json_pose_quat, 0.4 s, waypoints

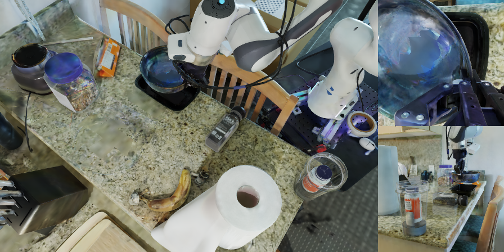R 552 -240 123, 8 -26 -96, -25 93 -27, 7. Camera 868 250 831, -28 -42 -86, -83 55 0
{"arm": {"position": [0.552, -0.240, 0.123], "rotation": [0.022, -0.130, 0.982, -0.137], "gripper": 0.007}}

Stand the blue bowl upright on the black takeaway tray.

{"arm": {"position": [0.552, -0.242, 0.121], "rotation": [0.017, -0.126, 0.982, -0.137], "gripper": 0.000}}
